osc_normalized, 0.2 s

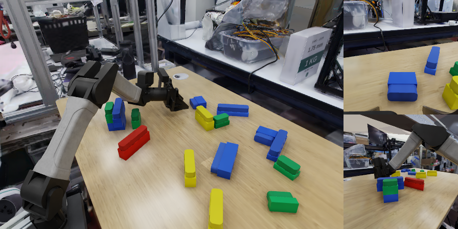R 541 322 25, 97 -17 -19, -17 -98 0, 72. Camera 161 -406 514, 34 76 -55, 90 -43 -5

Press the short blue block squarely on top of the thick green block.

[0.034, -0.003, -0.012, 0.000, -0.005, 0.000, -0.94]
